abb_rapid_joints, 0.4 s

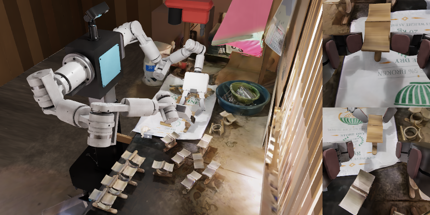R joints -166 -69 -30 84 -38 35 -55, 494 62 156, 5 66 -75, 100 -8 0, 101. L joints -114 -72 102 -109 -67 101 52, 501 201 93, 6 -70 -71, -100 0 -8, 24. Camera 826 -1243 1161, -28 78 -56, 94 34 0
T_ROB_R: MoveAbsJ [-165.5,-69.1,-30.0,84.2,-38.0,35.1,-54.6], vmax, fine, tool0;
T_ROB_R: g_MoveTo 101.0;
T_ROB_L: MoveAbsJ [-113.7,-72.0,102.2,-109.1,-66.7,100.5,51.6], vmax, fine, tool0;
T_ROB_L: g_MoveTo 23.6;

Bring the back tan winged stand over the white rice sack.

T_ROB_R: MoveAbsJ [-165.6,-75.9,-38.9,82.8,-23.8,27.0,-65.5], vmax, fine, tool0;
T_ROB_L: MoveAbsJ [-113.7,-72.0,102.4,-109.3,-66.7,100.7,51.1], vmax, fine, tool0;
T_ROB_L: g_MoveTo 13.1;
